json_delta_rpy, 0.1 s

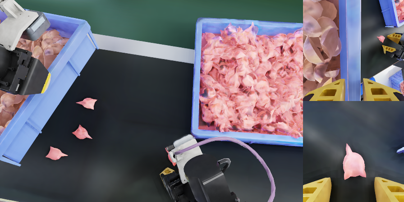R 237 -39 13, 54 42 -72, 61 -79 0, 44. L 286 223 234, 18 -46 -87, -28 -87 41, 14. Camera 57 -9 800, 37 7 -93, 18 -98 0

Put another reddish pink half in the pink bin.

{"right": {"position": {"x": 0.8, "y": 0.3, "z": -1.8}, "rotation": {"roll": -0.1, "pitch": 0.3, "yaw": 0.2}, "grip": 0.48}, "left": {"grip": 0.00}}
